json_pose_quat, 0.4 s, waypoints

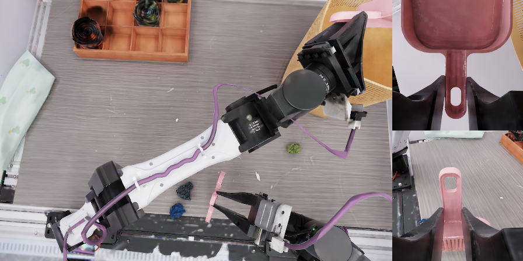R 117 -51 218, 26 96 -5, 97 -26 1, 22. L 427 -242 375, 69 -72 9, 37 24 -90, 25. Camera 161 -1 751, 18 1 -98, 7 -100 0
{"right": {"position": [0.117, -0.051, 0.218], "rotation": [0.417, -0.573, -0.443, -0.549], "gripper": 0.022}, "left": {"position": [0.427, -0.242, 0.375], "rotation": [0.419, -0.104, 0.668, -0.606], "gripper": 0.025}}

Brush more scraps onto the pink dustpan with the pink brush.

{"right": {"rotation": [0.416, -0.574, -0.443, -0.548], "gripper": 0.000}, "left": {"position": [0.427, -0.244, 0.370], "rotation": [0.413, -0.103, 0.674, -0.604], "gripper": 0.000}}
